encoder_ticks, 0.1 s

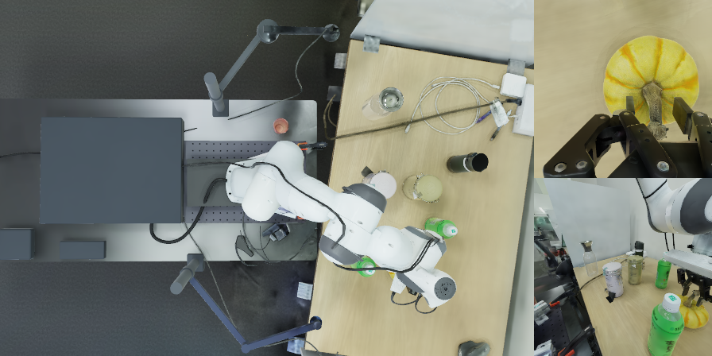R joints -30 29 -2 -117 3 147 -14, 507 -325 98, 0 -1 -100, 36 93 -1, 46. Camera -67 -12 2013, 3 1 -100, 100 0 3
1705,2377,2024,721,2080,3722,1883,46

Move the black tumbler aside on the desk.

1705,2380,2024,726,2080,3719,1884,46
